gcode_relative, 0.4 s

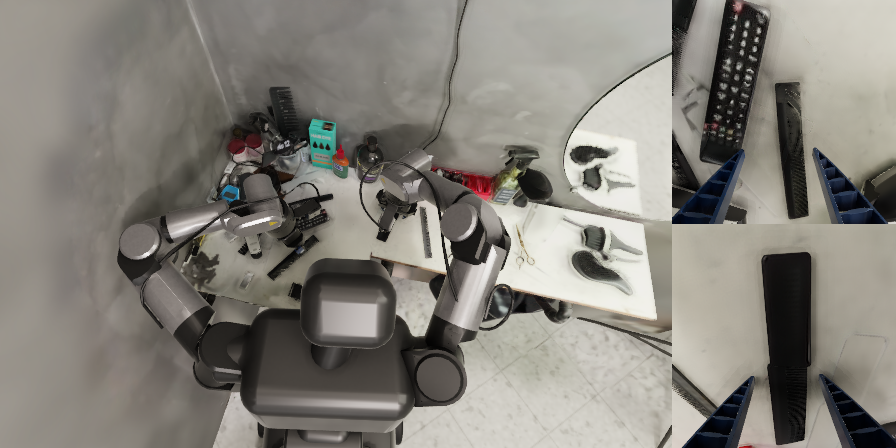R 495 -176 13, 11 -5 -99, 38 92 0, 63. L 356 127 57, 14 -16 -98, -74 -68 1, 66. Camera -104 -21 1075, 46 2 -89, 5 -100 0

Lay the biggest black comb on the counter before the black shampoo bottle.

T1 G91 G1 X-0.1 Y0.1 Z-0.3 A0.0 B0.0 C0.0 S63.2
T2 G91 G1 X-20.8 Y3.3 Z-0.2 A1.4 B1.3 C3.4 S67.0
